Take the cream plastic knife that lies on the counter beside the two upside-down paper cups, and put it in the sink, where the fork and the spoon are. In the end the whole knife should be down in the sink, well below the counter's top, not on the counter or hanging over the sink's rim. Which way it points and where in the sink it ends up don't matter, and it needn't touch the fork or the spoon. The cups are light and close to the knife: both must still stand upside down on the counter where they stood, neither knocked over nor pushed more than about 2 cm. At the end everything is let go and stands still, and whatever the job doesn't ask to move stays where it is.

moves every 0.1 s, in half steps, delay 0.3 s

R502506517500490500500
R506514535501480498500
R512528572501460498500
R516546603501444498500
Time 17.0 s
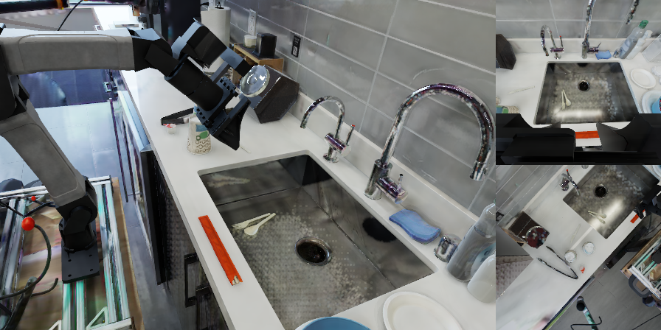C535 R498596413568568528539499408074

R516564624502430501500
R515570630502424501500
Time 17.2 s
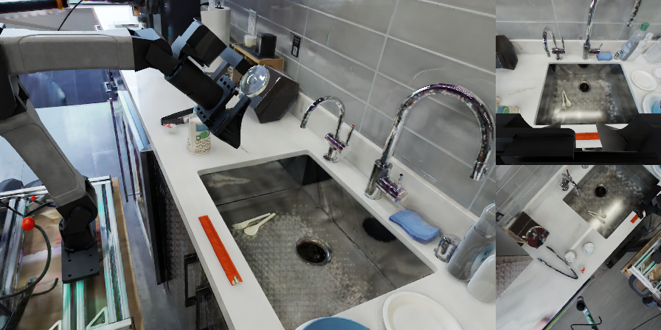C535 R499595416568566532544499410074

R513568631503422499500
R512564633505422498500
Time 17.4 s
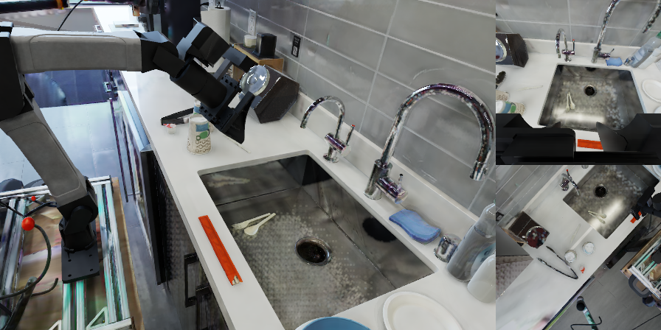C535 R500599425562566542557499418074

R513554634506420497500
R516542633510422494500
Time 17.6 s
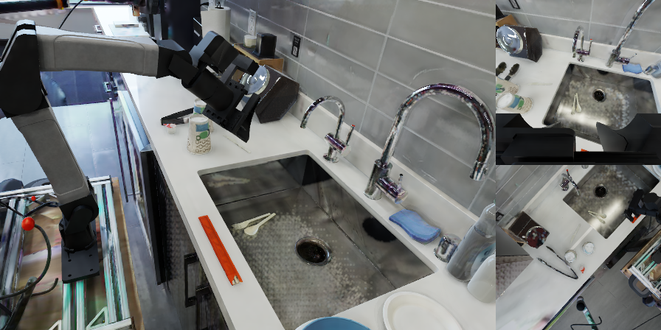C535 R502605434553566553571500429074

R514540632511422492500
R509544629512422495500
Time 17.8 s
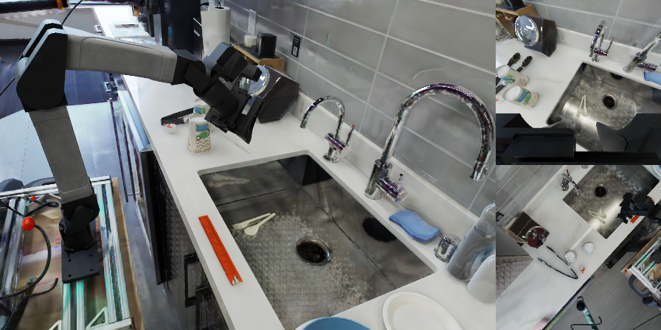C535 R503611443541567562583502444074

R503552624510424498500
R499558619507426499500
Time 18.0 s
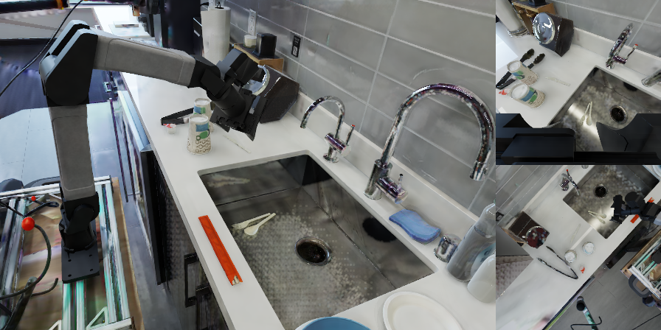C535 R506614456527564572593501463074

R490564610505428503500
R484570604503428506500
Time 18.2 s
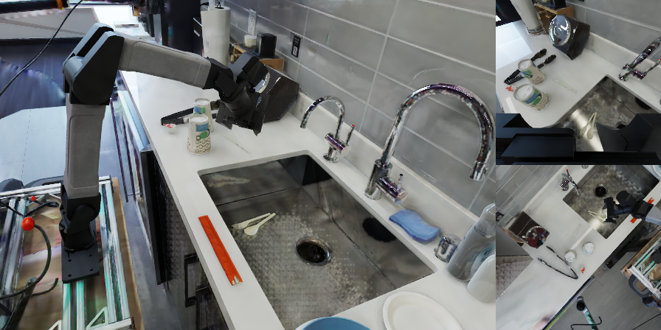C535 R508616464518562576597500476074

R478578597500432509500
R474586593498434512500
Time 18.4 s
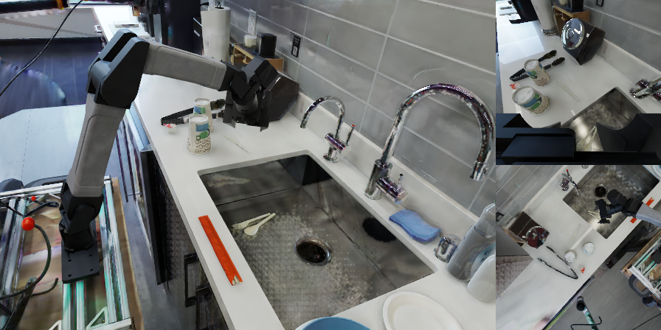C535 R511619474506560580600498493074

R462600568495452513500
R451612546494466515500
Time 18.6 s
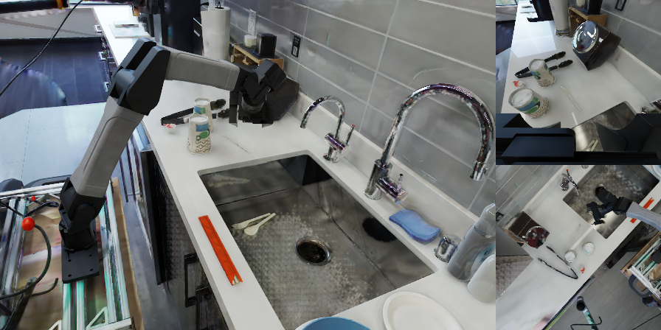C535 R513622484494558581599497509074

R445612519491480518500
R461604514493488514500
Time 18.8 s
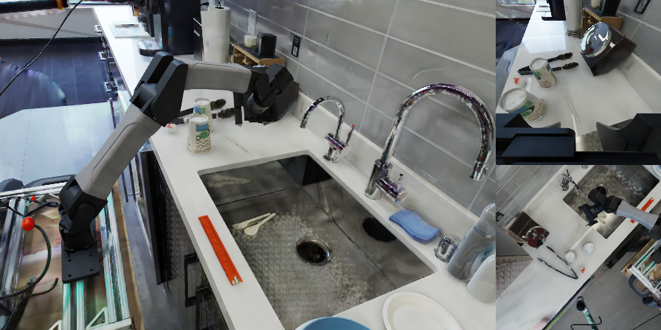C535 R514627493484557581597494523074

R475598505493494512500
R484594501495496509500
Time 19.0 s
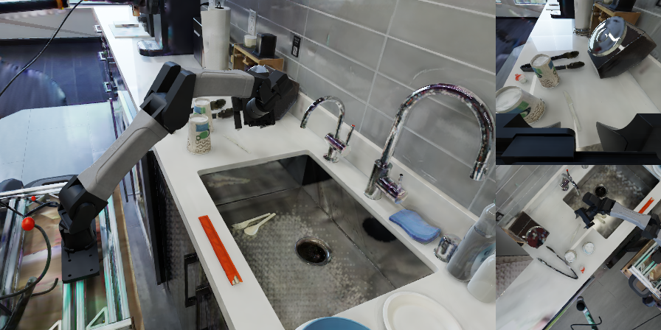C535 R510633495478558578596497529074

R486586497495496509500
R488580498498496508500
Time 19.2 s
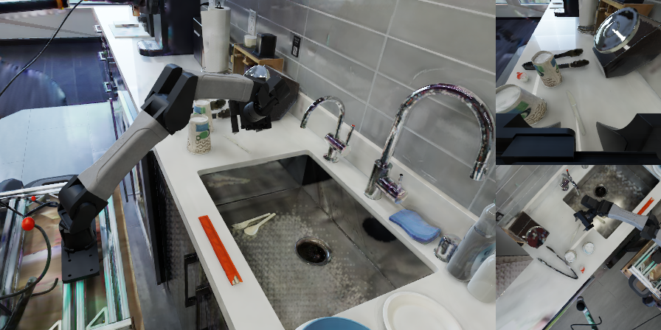C535 R509637496476559578595499530074

R488576498498496508500
R486576497498496508500
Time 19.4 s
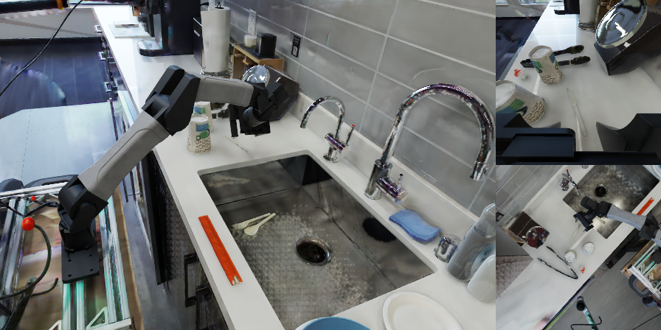C535 R508641496476559577595500530074

R485574494495496509500
R485574494495498509500
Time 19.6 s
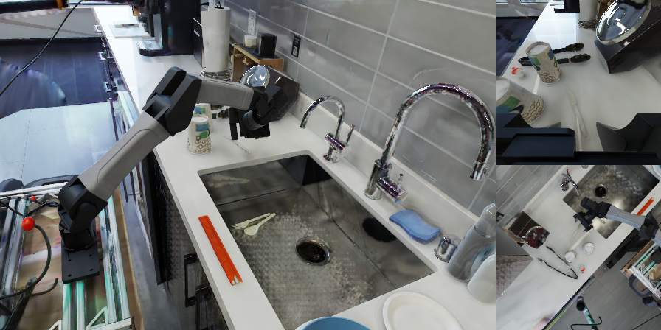C535 R509643496476558578595499530074

R483566493495498509500
R483558493495498509500
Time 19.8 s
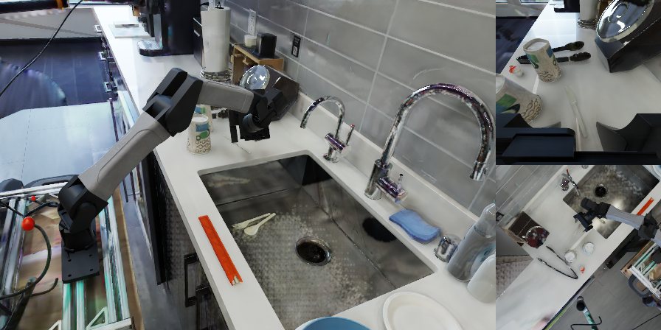C535 R509645496476558578595499530074

R483552493495498509500
R483546493495498509500
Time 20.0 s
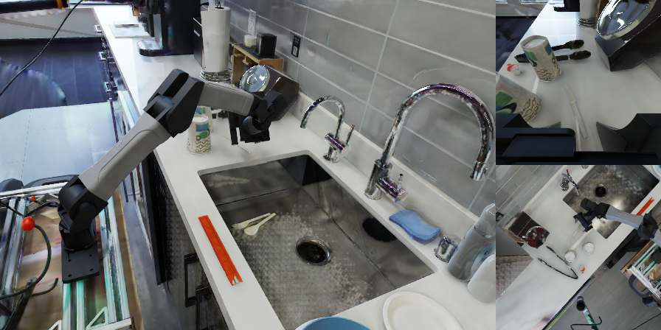C535 R509647496476558578595499530074

R481548492494498511500
R481548490494498511500
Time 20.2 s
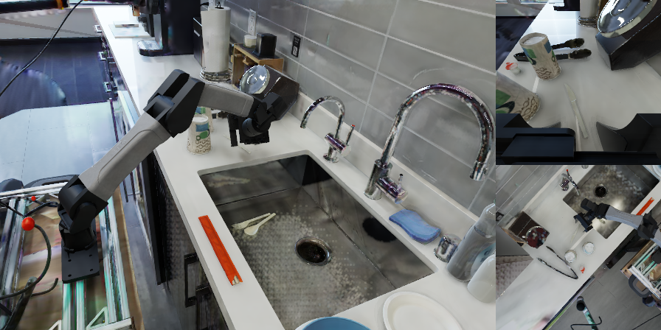C535 R509647496477558578595498530074

R481544492494498511500
R485532494495498509500
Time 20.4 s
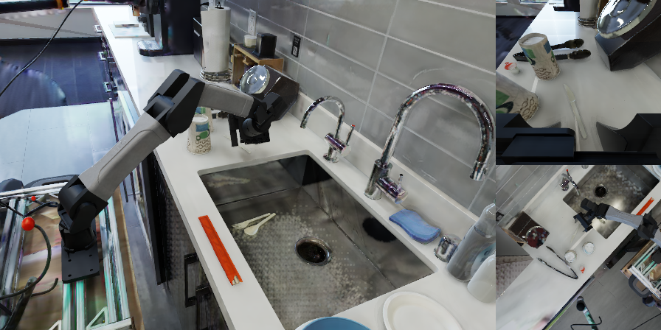C535 R509648496477558578595498530074

R492514498
R492512498
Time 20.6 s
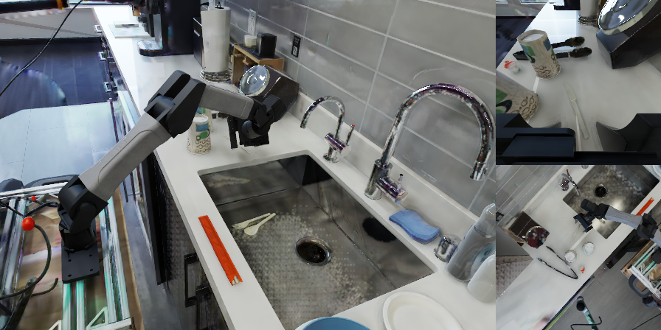C535 R508652495475559577595501530074

R494512499
R494512499
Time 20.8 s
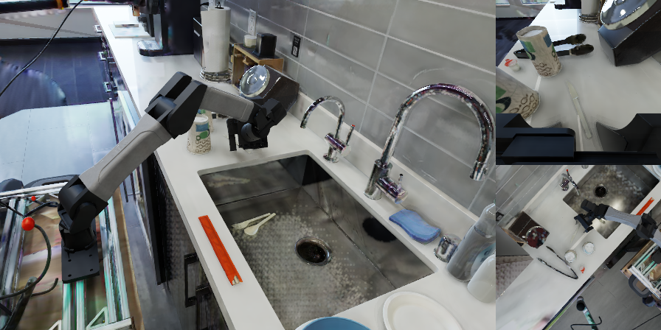C535 R508652495474558577595501531074

R494512499
R495512497
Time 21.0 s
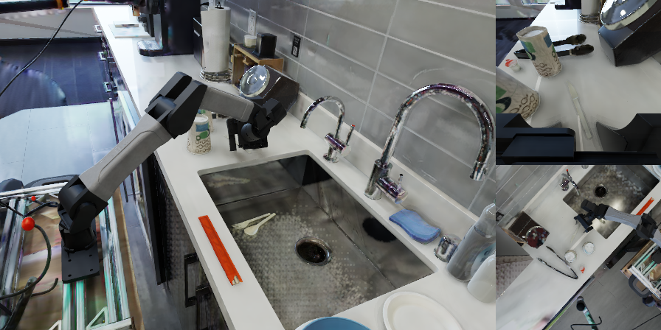C535 R508652496474558577595501531074

R493512496
R494512495
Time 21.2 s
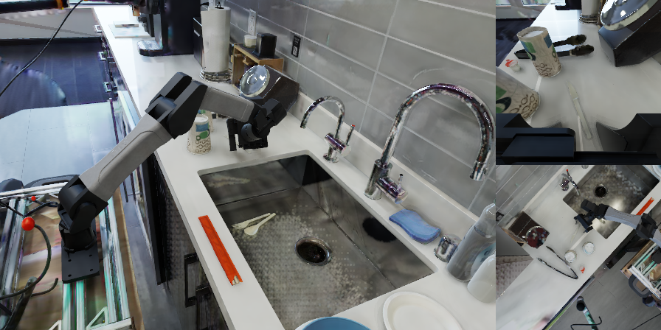C535 R508652496474557578595501531074

R494512495
R494510495
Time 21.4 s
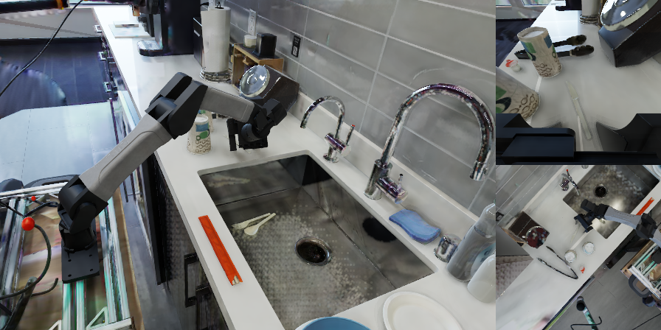C535 R508652496474557578595501531074

R496510495
R492506494
R489504492
R481504488496500503480
R475506483496500503480
R466506478494500503474
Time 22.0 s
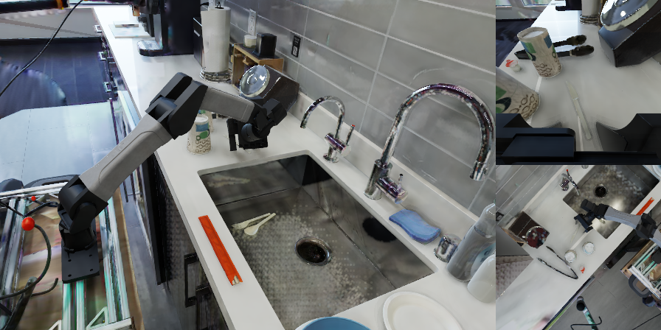C535 R508652496474557578595501531074

R465506477492502503492
R459506474491502504477
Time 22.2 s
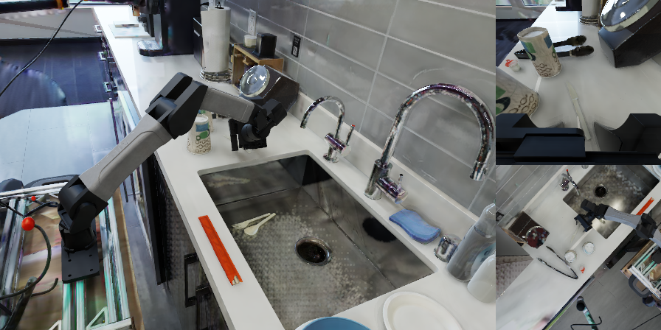C535 R507652496474556579595499532046

R461506475489504503490
R465508477488504505488
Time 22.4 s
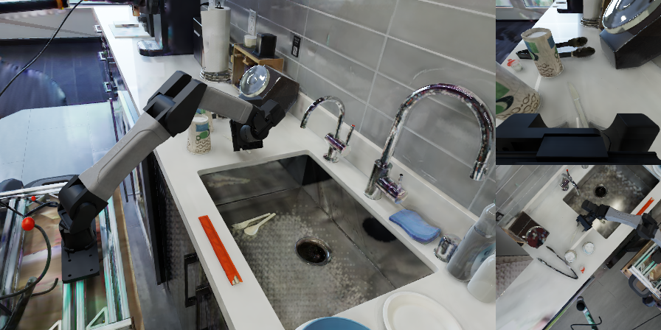C535 R506652495473555579594500533031

R479512480489504503500
R479512480488504505481
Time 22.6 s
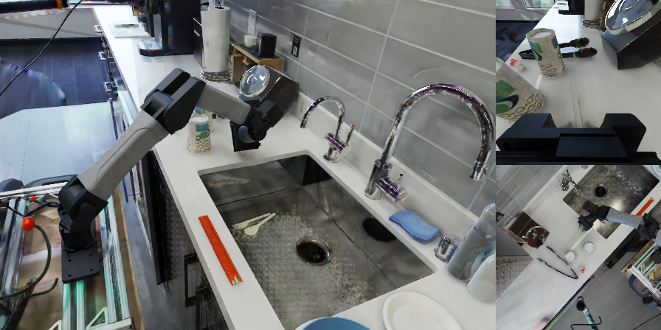C535 R503652495473555579594499533015

R477512479487502507483
R482510482487502502493
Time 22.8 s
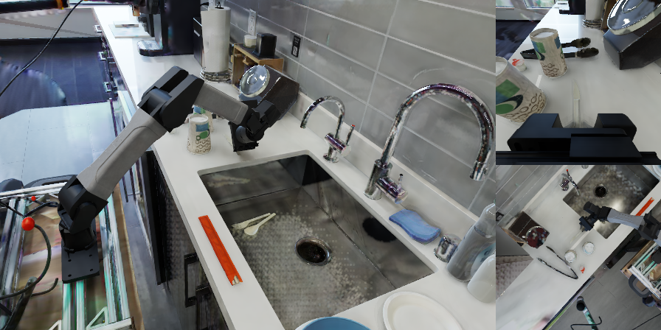C535 R503652494474555580595498532017

R484512483486504504494
R484512483487504502494
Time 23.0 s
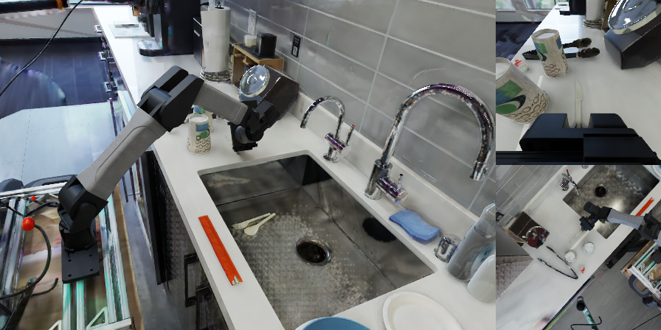C535 R503652494473554579595499533007

R485494481487504502494
R484476478486504504494
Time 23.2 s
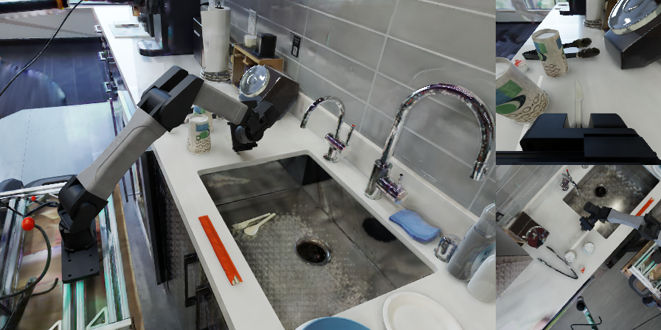C535 R503652494473554579595499533007

R489452465486504504494
R495426454487504502494
R505416444491504500494
R517408441496504495494
R529408459503504490494
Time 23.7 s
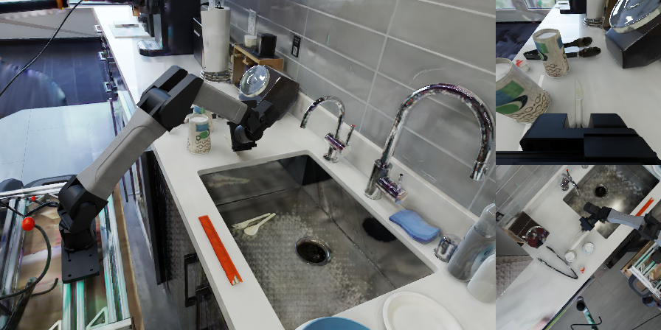C535 R500652492471557577594504533007

R538408475508504484494
R540408492513504480494
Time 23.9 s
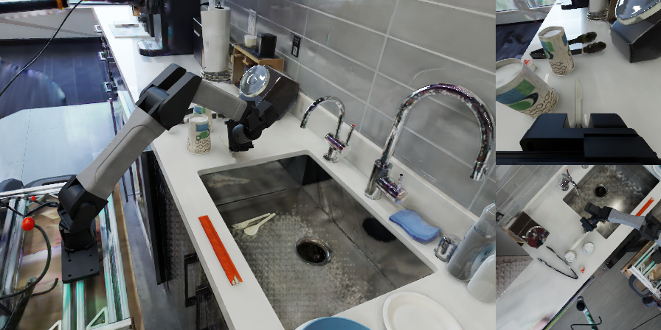C535 R497652488467559573594511533007

R538408502515502476494
R540408505515502476494
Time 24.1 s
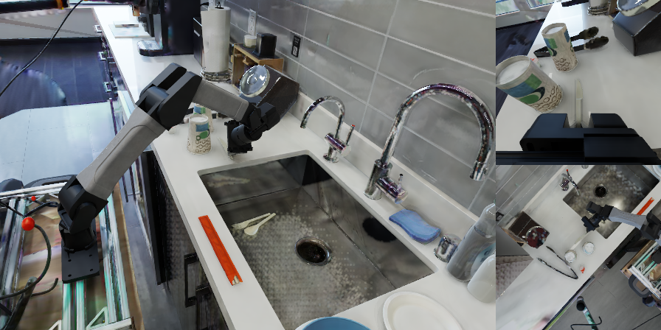C535 R497652485466560572594515532007

R540408505515502476494
R541410508517502477494
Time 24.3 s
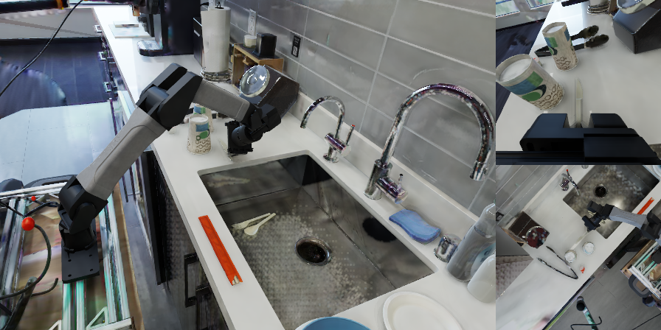C535 R497652485465560572593515532007

R537418511516502479494
R526436511514502482494
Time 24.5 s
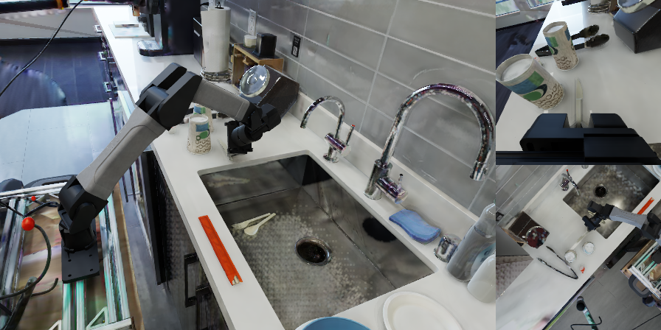C535 R497650484466561572594515532007

R512464511508500489494
R503494508
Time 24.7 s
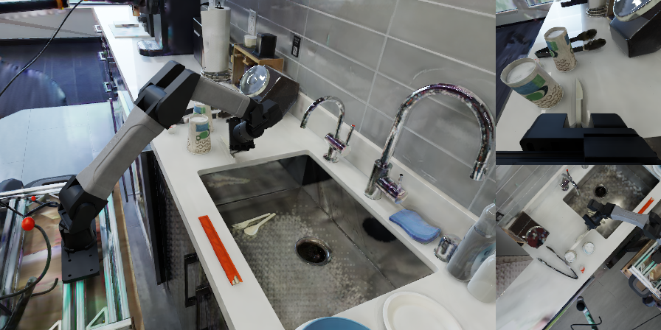C535 R501645484470560574595509531007

R496514503
R496520500
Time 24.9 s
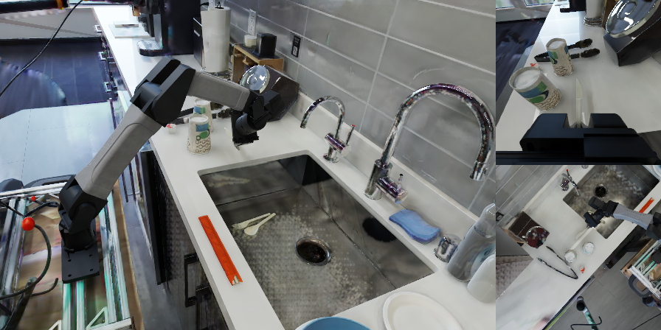C535 R503638485473559577595502531007

R496518498
R496518498
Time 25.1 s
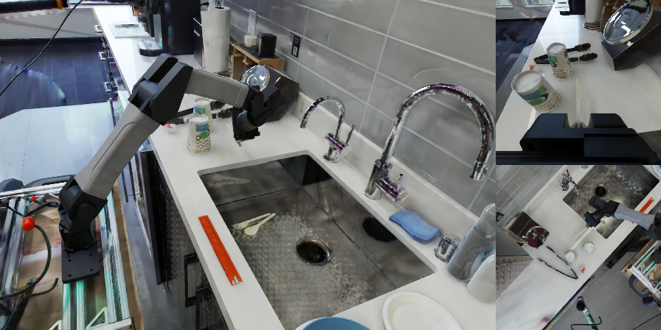C535 R503638485474558577595501531007

R495518497
R495518497
R495518497
R495518497
R495518497
R496514498
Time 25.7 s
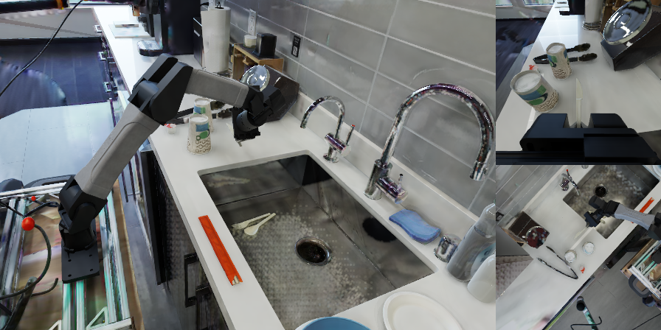C535 R503638485474558577595501531007

R496508498
hold
